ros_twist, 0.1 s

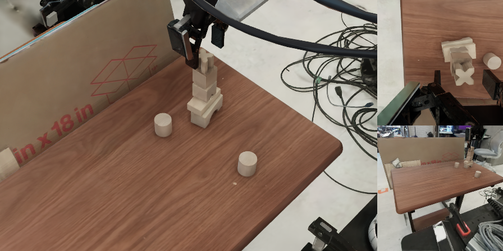R 652 -152 134, 0 -1 -100, -12 99 -1, 58. Camera 187 302 751, 47 -42 -78, -67 -74 0

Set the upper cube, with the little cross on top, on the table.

twist: {linear: {x: -0.001, y: -0.003, z: -0.061}, angular: {x: 0.00, y: 0.00, z: 0.00}}
gripper: {position: 0.058}
